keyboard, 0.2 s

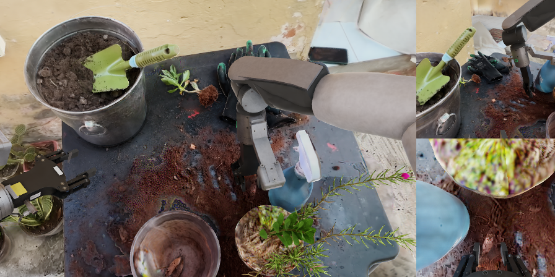R 101 846 304, 7 91 -40, -98 -1 -20, 32. L -240 656 274, 63 48 61, 69 0 -72, 48. Camera 860, 0 89 45, 100 0 0

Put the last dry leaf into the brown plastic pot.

R> a2 r3
